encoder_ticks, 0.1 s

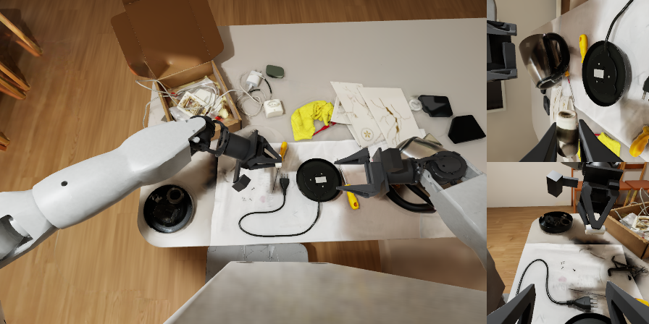R joints 23 -47 4 115 -26 2 68, 330 -170 219, 0 97 -25, 100 0 0, 60. L joints 29 50 -64 -109 -42 -43 17, 376 -17 190, -16 -89 -42, -7 44 -90, 18. Torso joints -236. Base. Head 0 70. Camera 161 61 781, 34 1 -94, 1 -100 -1
2305,1518,2092,3354,1747,2067,2825,60,2375,2618,1321,806,1567,1559,2246,18,-236,0,0,2048,2048,2849

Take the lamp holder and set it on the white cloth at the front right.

2305,1518,2092,3354,1747,2067,2825,60,2381,2612,1274,803,1535,1567,2188,12,-236,0,0,2048,2048,2850
